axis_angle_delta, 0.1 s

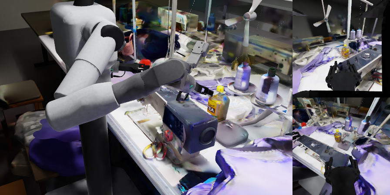R 260 -402 345, 72 41 -56, 49 -87 0, 69. L 300 33 261, 85 -53 -6, -53 -85 2, 42. Camera -333 -1072 795, 43 76 -48, 87 -49 0

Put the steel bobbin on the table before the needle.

right position: 0.0 5.5 -2.1; rotation: 0.16 -0.06 0.99 12.1; gripper: 5.8
left position: -0.6 3.0 0.8; rotation: 0.06 -0.07 -1.00 12.1; gripper: 4.2
